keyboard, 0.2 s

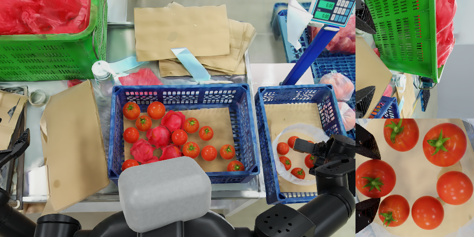R 605 1344 352, 12 99 10, 34 -14 93, 70. L -487 888 356, 33 26 91, 94 -1 -34, 92. Camera 1397, 1 92 38, 100 -1 0

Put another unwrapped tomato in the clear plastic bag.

R> x3
